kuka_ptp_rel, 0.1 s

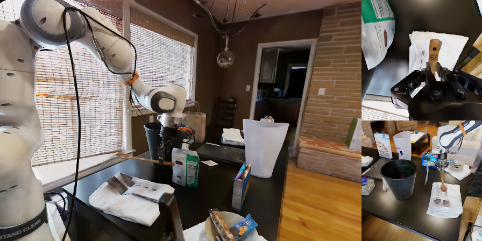R joints -23 5 18 -128 6 124 -129, 489 -16 187, -14 13 -98, -85 -52 5, 21. Camera 6 -610 534, 69 69 -20, 71 -70 3

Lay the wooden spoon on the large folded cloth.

PTP_REL {A1 -0.24, A2 0.06, A3 -0.45, A4 -4.00, A5 0.85, A6 3.91, A7 -0.46}
GRIP(0.0)
